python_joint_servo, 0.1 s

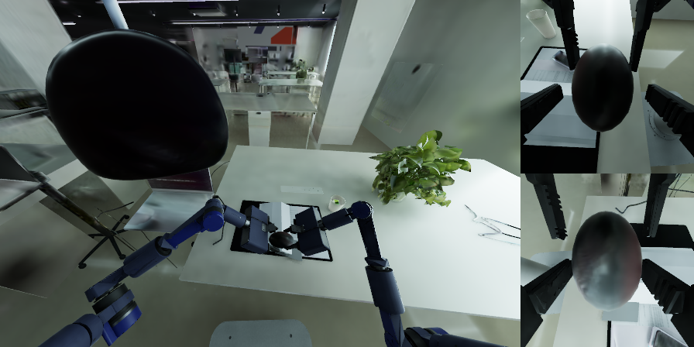R joints -62 88 88 -113 50 108 -60, 458 -113 186, 5 70 -71, 100 -8 0, 62. L joints 25 91 -33 -86 -64 69 29, 459 -65 190, -4 -74 -67, -100 5 0, 82. Base. Camera 175 1 754, 78 -2 -63, -2 -100 0
right.servo_j([-1.081, 1.527, 1.527, -1.964, 0.881, 1.881, -1.054])
right.gripper.move(0.062)
left.servo_j([0.440, 1.594, -0.577, -1.495, -1.111, 1.205, 0.502])
left.gripper.move(0.082)
base.move(0.000, 0.000, 0.000)

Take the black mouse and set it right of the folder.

right.servo_j([-1.082, 1.524, 1.531, -1.965, 0.889, 1.881, -1.056])
right.gripper.move(0.020)
left.servo_j([0.433, 1.582, -0.593, -1.524, -1.125, 1.228, 0.493])
